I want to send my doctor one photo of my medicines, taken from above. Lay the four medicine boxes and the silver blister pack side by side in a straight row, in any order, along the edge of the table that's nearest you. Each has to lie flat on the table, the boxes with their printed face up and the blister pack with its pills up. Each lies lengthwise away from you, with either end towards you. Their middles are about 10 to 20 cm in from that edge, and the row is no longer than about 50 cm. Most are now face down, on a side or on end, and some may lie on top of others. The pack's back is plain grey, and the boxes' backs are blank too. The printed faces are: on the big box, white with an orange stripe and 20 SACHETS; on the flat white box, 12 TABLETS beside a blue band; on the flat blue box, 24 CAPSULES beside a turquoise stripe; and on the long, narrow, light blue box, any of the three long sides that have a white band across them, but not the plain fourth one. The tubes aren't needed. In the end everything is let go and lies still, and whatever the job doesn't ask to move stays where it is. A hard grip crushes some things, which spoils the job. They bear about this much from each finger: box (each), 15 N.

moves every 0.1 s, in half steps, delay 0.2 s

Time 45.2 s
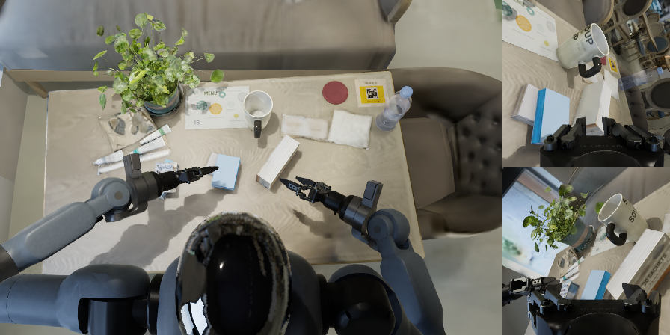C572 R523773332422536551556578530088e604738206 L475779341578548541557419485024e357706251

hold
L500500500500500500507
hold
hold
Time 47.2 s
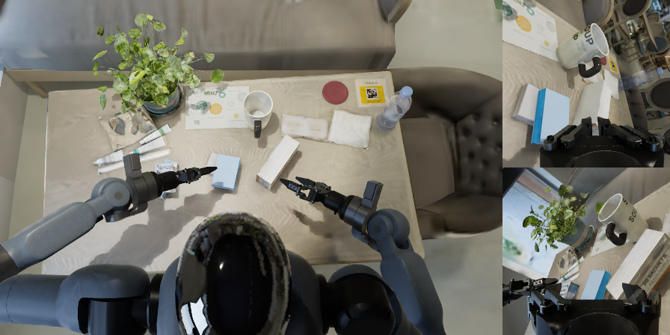C572 R523773332422536551556578530088e604738206 L475779341578548541557419485009e357706251

hold
hold
L500500500500500500507
hold
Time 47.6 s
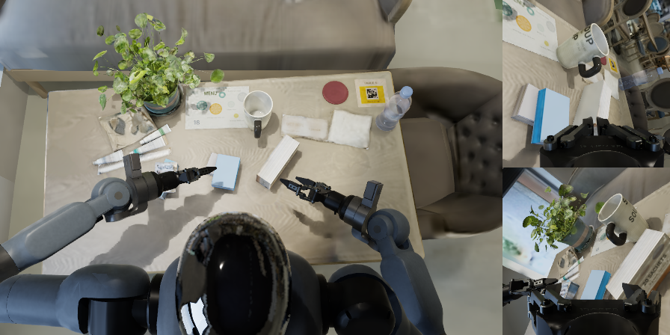C572 R523773332422536551556578530088e604738206 L475779341578548541557419485007e357706251

hold
L500500500500500500507
hold
hold
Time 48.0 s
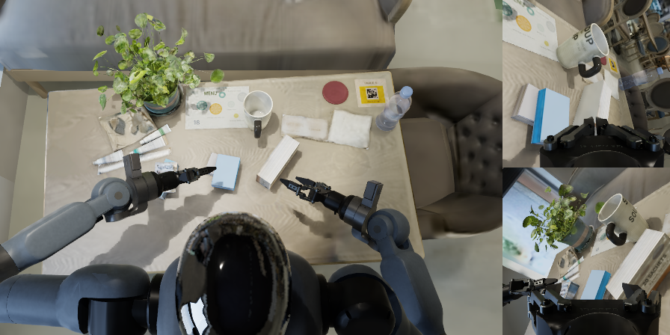C572 R523773332422536551556578530088e604738206 L475779341578548541557419485004e357706251

L500500500500500500507
hold
hold
L500500500500500500507
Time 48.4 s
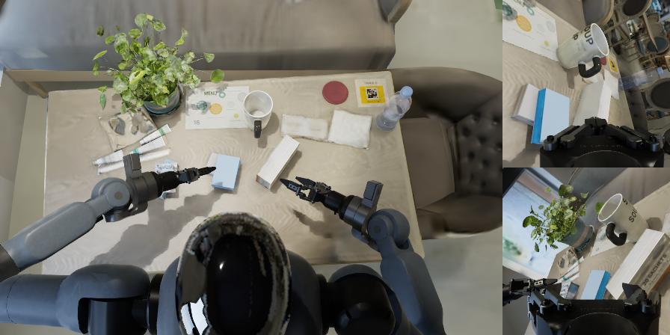C572 R523773332422536551556578530088e604738206 L475779341578548541557419485001e357706251

hold
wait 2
L502508498501500512540
L502516496503500524540
L512514493505500532540
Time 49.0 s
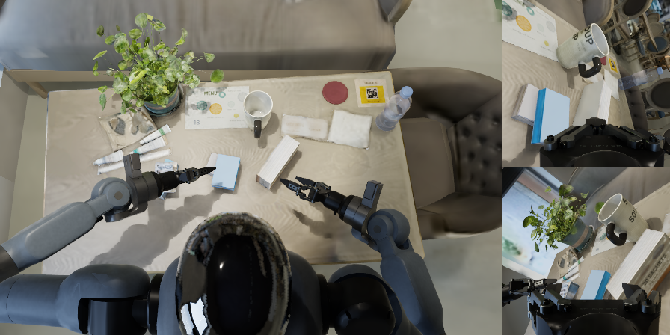C572 R523773332422536551556578530088e604738206 L474781341575551541561422486010e357707252

L512518493506500538540
L518514491506502538540
L517520489506502542533
L517518489506502542518
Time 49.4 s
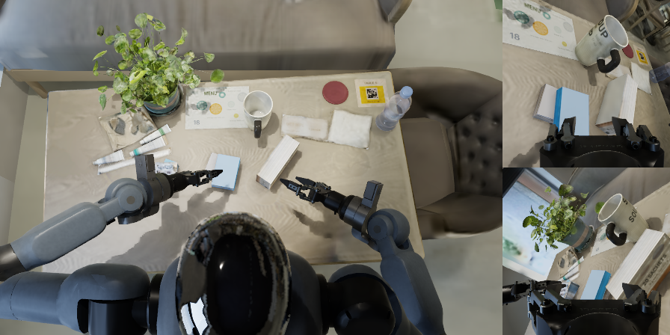C572 R523773332422536551556578530088e604738206 L474787340557569543581443484070e360715256

L519518487504502540506
L516520491506500540500e566600557
L516522491506500540500e575596563
L515520489504502536500
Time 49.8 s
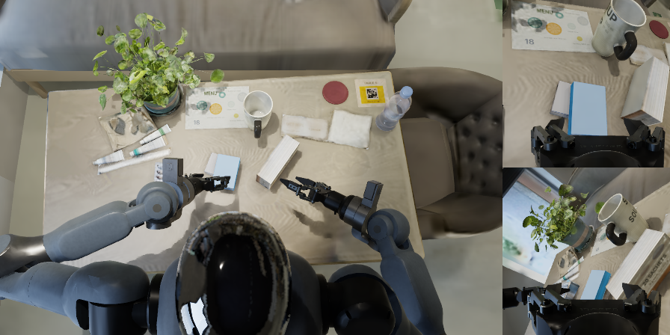C572 R523773332422536551556578530088e604738206 L475792338531583547595474483087e369732266

L510518492504502534500
L508526502503500524500
L510532508501500512500e526504545
L498522508500500508500e505488532
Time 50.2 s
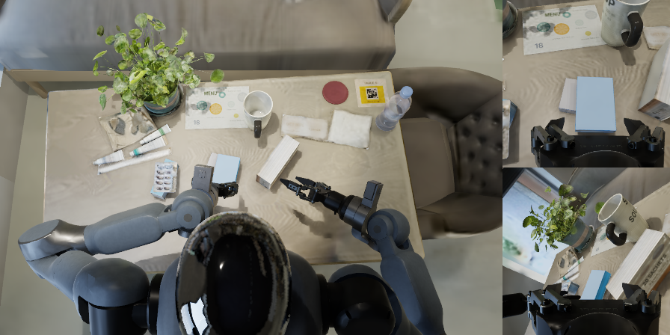C572 R523773332422536551556578530088e604738206 L478796337512586550598497482087e382745277

L498506506
hold
hold
hold
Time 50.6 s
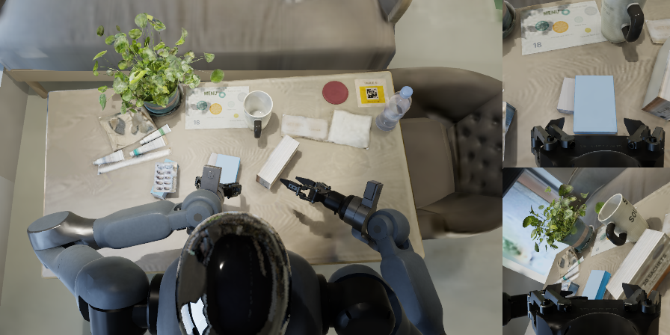C572 R523773332422536551556578530088e604738206 L478799338509586550598500482087e384745281

L502522510500500500495
L505542522500500500495
L501546522500498500494
L501536518500498500494e501492516
L501526512498500500494e501488520
L499518514500500502495
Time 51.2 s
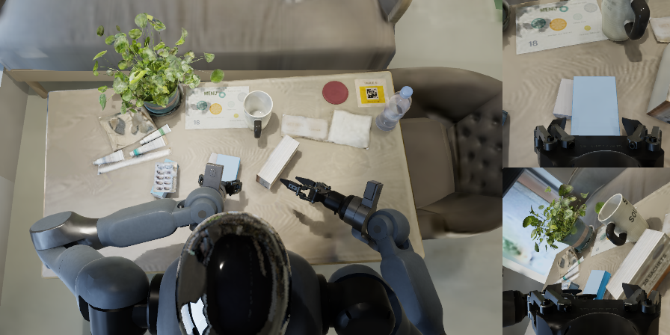C572 R523773332422536551556578530088e604738206 L479806342509586550598500482080e385746281

L498510506500500502494
L500504500500500500494
L500500500500500500494
L500500500500500500494
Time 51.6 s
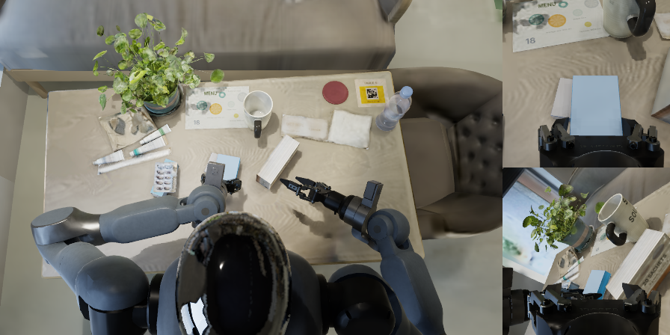C572 R523773332422536551556578530088e604738206 L479809343509586549598500482073e385745283

L498500500500500500494
L498500500500500500495
L500500500500500500495
L500488500500500500507
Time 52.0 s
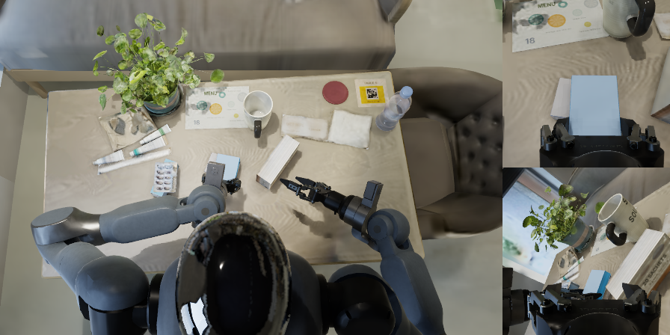C572 R523773332422536551556578530088e604738206 L479809343509586549598501482071e385745283

L500476500
L502460502
L502450504e495476528
L502454504e495472532
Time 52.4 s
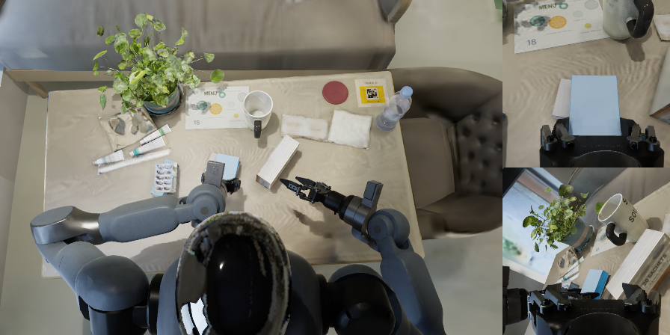C572 R523773332422536551556578530088e604738206 L478805343508587549598501482071e385744285

L500462504
L500480500
L502490502
hold
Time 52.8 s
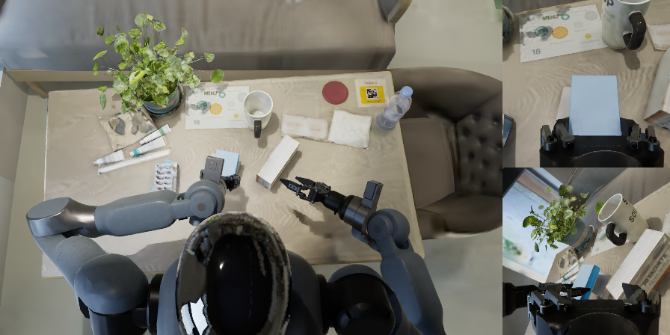C572 R523773332422536551556578530088e604738206 L479798343509587549598501482071e384740288

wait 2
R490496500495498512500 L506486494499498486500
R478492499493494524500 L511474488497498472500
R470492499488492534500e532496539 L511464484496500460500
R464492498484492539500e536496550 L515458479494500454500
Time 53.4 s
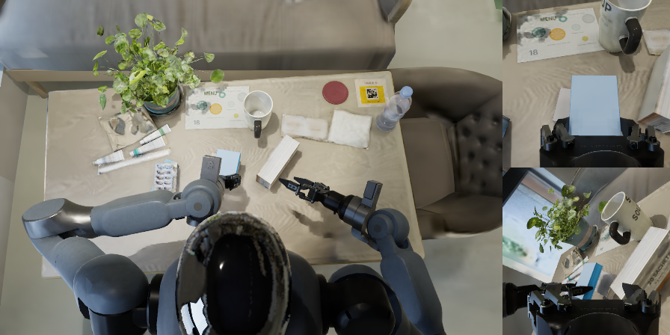C572 R520772332418530548548583529088e605739209 L480795342517586549598490483071e379737284

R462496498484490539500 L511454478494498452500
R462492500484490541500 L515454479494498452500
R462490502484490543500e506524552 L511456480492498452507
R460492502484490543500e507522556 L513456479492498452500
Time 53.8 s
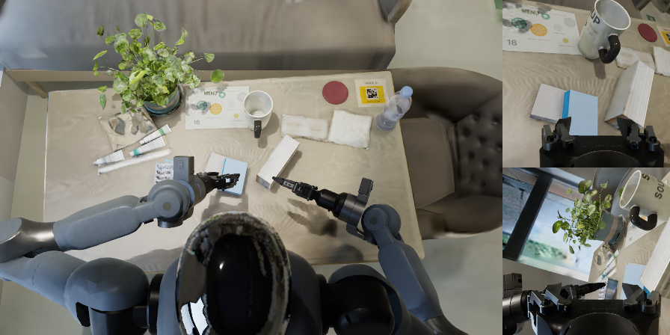C572 R512768331409508540518596521088e609740217 L484785338547576545588455484068e367726271

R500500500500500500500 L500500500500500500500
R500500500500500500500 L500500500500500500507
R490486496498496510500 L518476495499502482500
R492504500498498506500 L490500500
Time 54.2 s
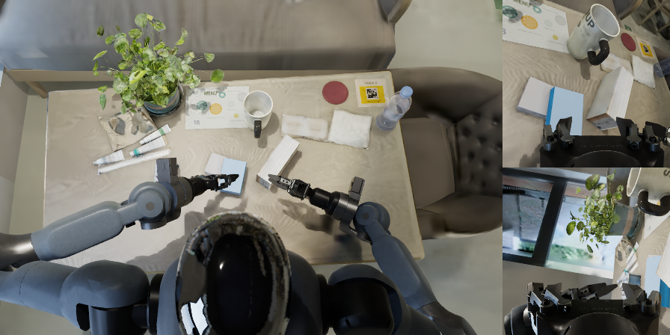C572 R509766331407497536503598517088e610742223 L488780336561567543578439484065e361718263

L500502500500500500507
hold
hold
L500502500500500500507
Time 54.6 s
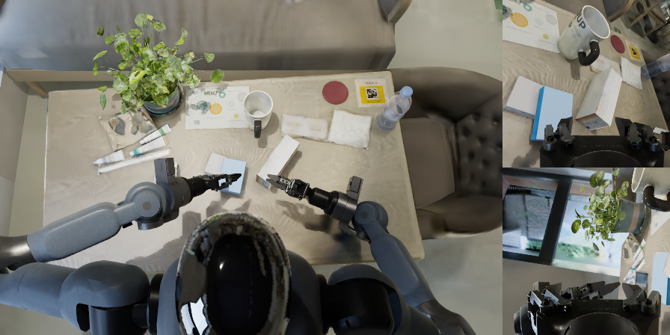C572 R508767331407495536501599516088e610743224 L487780336561566543577438485062e361717262

hold
hold
L500500500500500500507
hold
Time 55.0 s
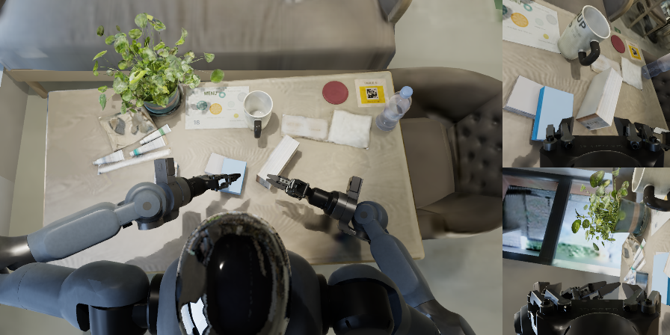C572 R507767331407495536500599516088e610743224 L487780336561566543577438485059e361717262

hold
L500500500500500500507
hold
hold
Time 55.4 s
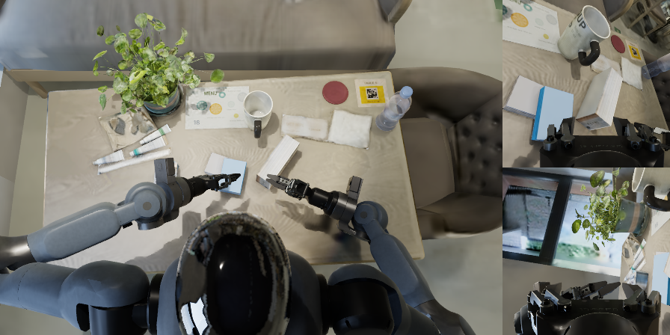C572 R507767331407495536500599516088e610743224 L487780336561566543577438485057e361717262

L500500500500500500507
hold
hold
L500500500500500500507
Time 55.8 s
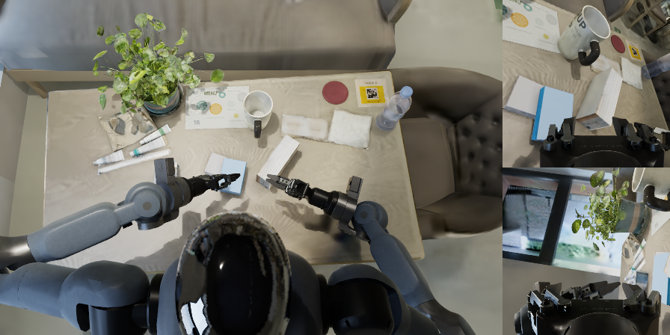C572 R507767331407495536500599516088e610743224 L487780336561566543577438485053e361717262

hold
hold
L500500500500500500507
hold
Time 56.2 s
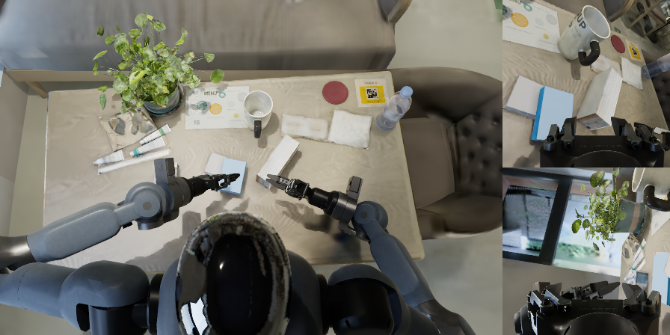C572 R507767331407495536500599516088e610743224 L487780336561566543577438485051e361717262

hold
L500500500500500500507
hold
hold
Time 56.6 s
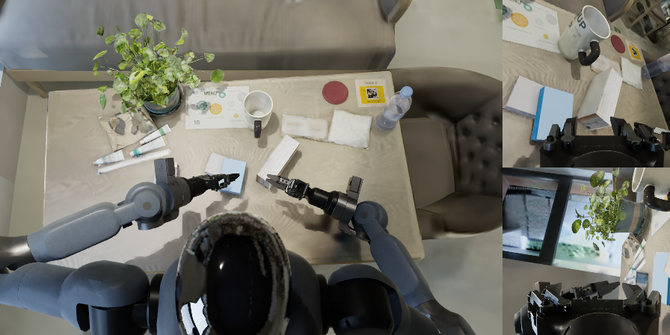C572 R507767331407495536500599516088e610743224 L487780336561566543577438485048e361717262

L500500500500500500507
hold
hold
L500500500500500500507
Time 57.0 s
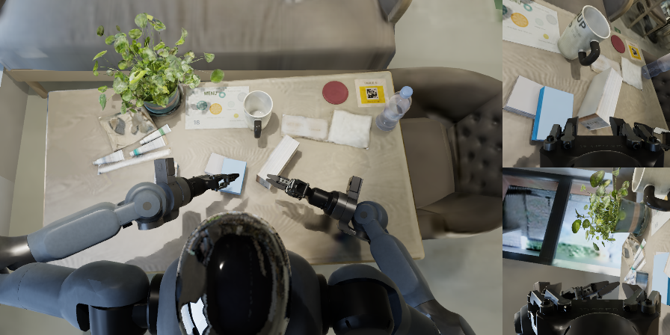C572 R507767331407495536500599516088e610743224 L487780336561566543577438485045e361717262

hold
L498512500497502514540
L496522500495504528540
L500524500492506538534
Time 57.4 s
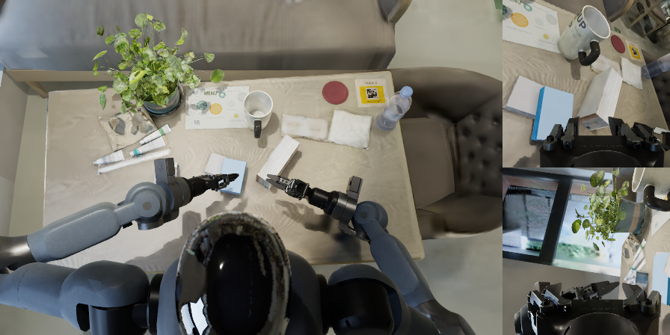C572 R507767331407495536500599516088e610743224 L486782336558570542580442486053e363720265

L498532500490506546515
L500532504490508546500
L498534504490508548500
L496534506492506546500
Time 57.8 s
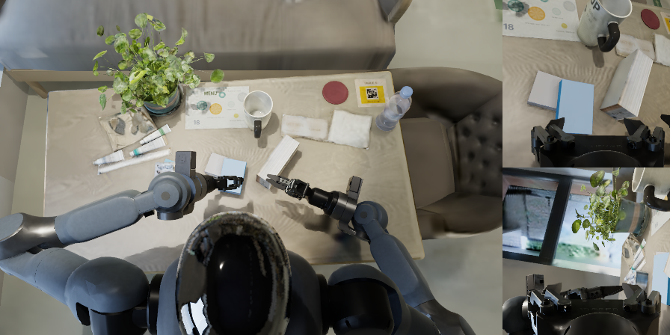C572 R507767331407495536500599516088e610743224 L485789335534588533594469485087e374729282

L498532504492506542500
L496536508493504530500e541426608
L489532524499502520500e529450563
L494522510500500510500
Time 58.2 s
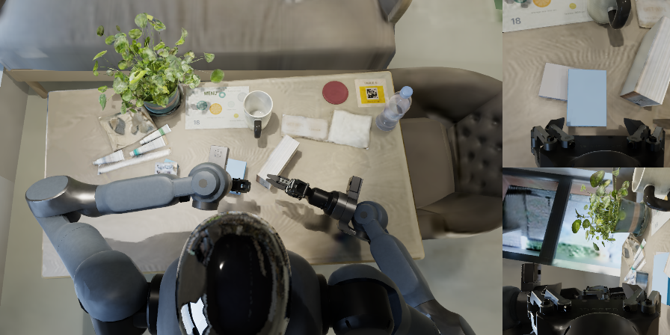C572 R507767331407495536500599516088e610743224 L484796335509596527598496482087e388731302

L498506502
hold
hold
hold
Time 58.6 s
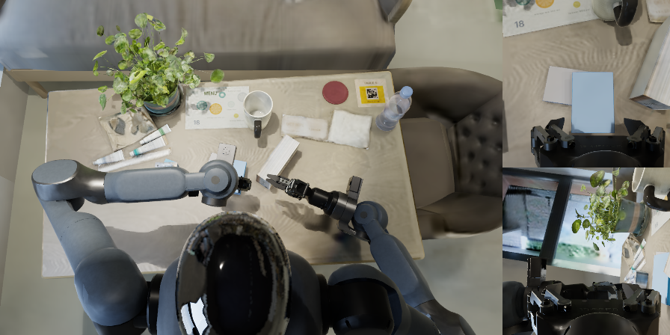C572 R507767331407495536500599516088e610743224 L484799336505596526598500482087e391726308

L500526510500500500495
L499552518500500500495
L497556512498500500492e504490508
L500544508498500500492e505480516
L497528512500498502494
L500522508
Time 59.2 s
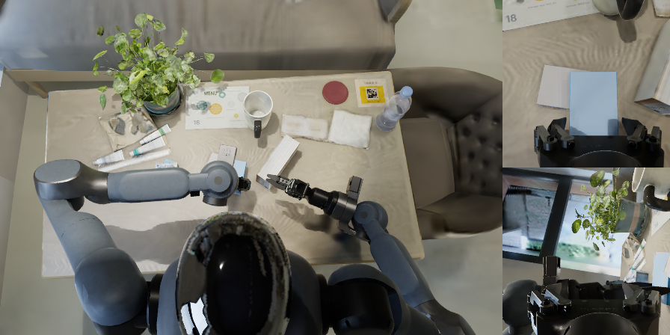C572 R507767331407494536500599516088e610743224 L484808339506596526598499482079e391726308

L502512504500500500492
L500504500500500500495e500486508
L500500498500500500492e500484508
L500498500500500500492
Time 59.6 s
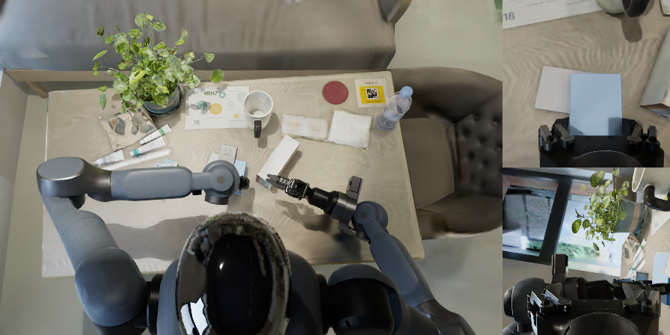C572 R507767331407494536500599516088e610743224 L484811340505596526598500482071e392725310

L502500498500502498495
L502500498500502498495
L500488498500500500506
L500476498
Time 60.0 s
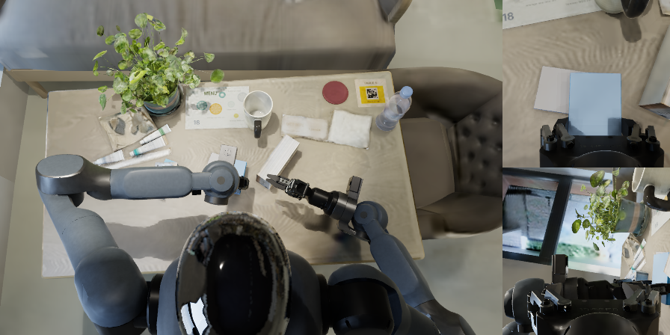C572 R507767331407494536500599516088e610743224 L484811340505596527598500482071e392724310

L502460502
L502452504e499450524
L502456504e499440528
L500462506
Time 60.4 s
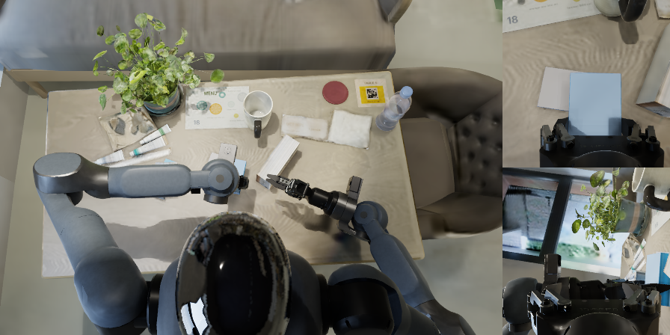C572 R507767331407494536500599516088e610743224 L484805339505597526598500483071e392720312

L502482500
L500494502
Le500490504
Le500490504
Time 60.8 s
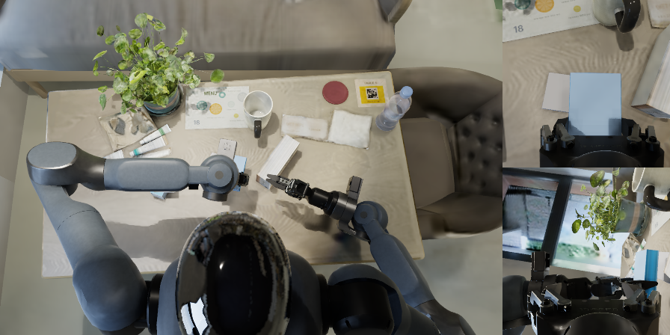C572 R507767331407494536500599516088e610743224 L484800340505596526598500482071e392714315

hold
hold
hold
hold
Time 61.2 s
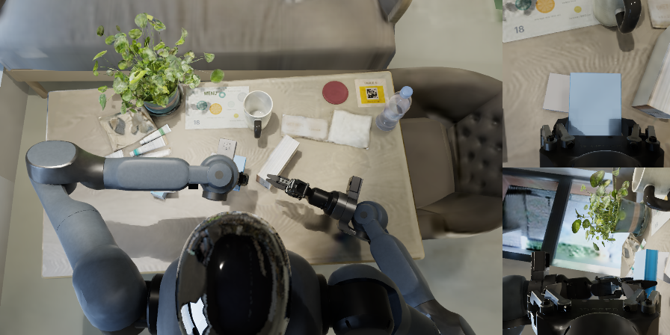C572 R507767331407494536500599516088e610743225 L484800340505596527598500482071e390713313

hold
R504510500496498506500 L504492498498500490500
R510520502493494512500 L510486494497500480500
R514526505493492512500e522494547 L512478493497500470500
R514526507494494510500e526488551 L519476487498502464500e433486439
R508518504496496504500 L515474487498500462500e435486431
R502508502 L517474487496500462500
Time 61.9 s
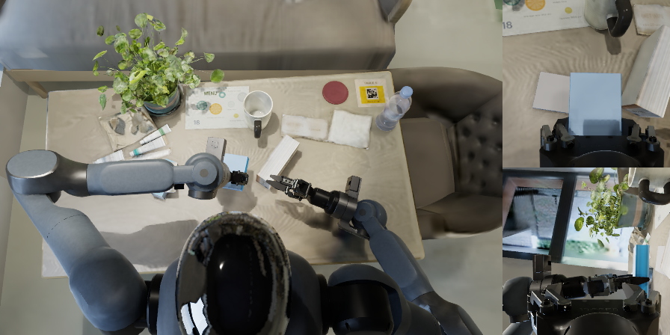C572 R509770331406487531491599512088e612743230 L487796338526593525596478482071e381711305

Re525476523 L515474487496502464500
Re533468531 L517474489498502464500
L515476489496500462500
L515476487496500462500
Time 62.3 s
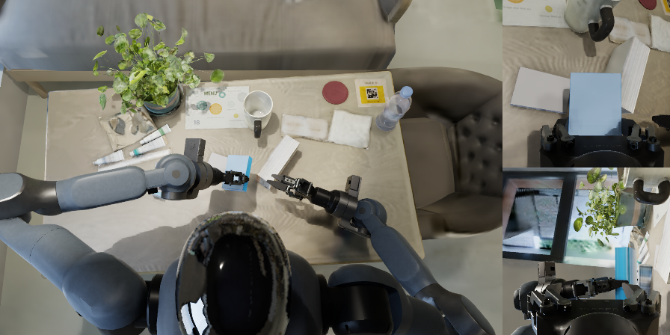C572 R510771331406487531490599511088e615741234 L492790336552583522585451482071e369709291

Re527470529 L510478490496500464500
Re534462538 L512478491496500464500e480508447
L510480494496498464500e484510453
L510482490496500462500
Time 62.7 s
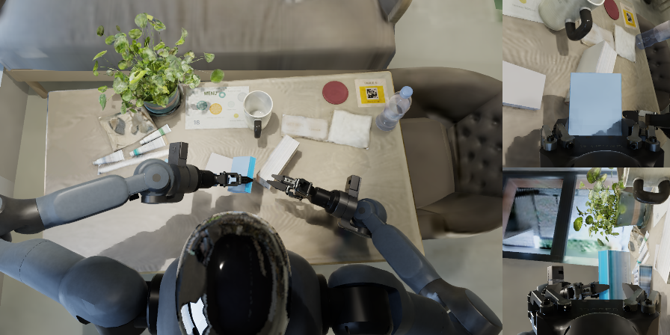C572 R509771331406487530490599511088e618737238 L496784333574564519567428483071e363708279

Re523472529 L510482490496500464500
Re524466535 L508484490496500466500
L510482490496500464500
L508484492496498464500
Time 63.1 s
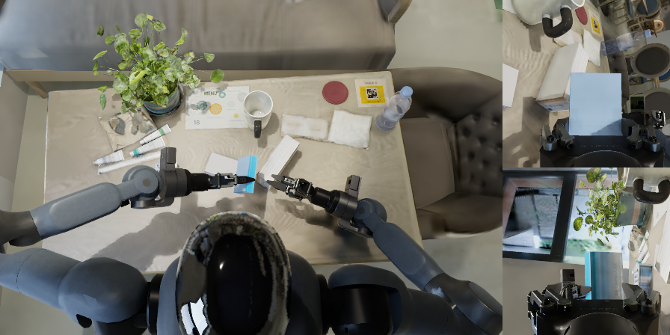C572 R509771331406487530490599511088e621735241 L500777330590540517543411485071e362710273

L510486492496498466500
Re517476527 L512488491495500468500
Re517476527 L508492494497500474500
L506496496497500482500e510530496
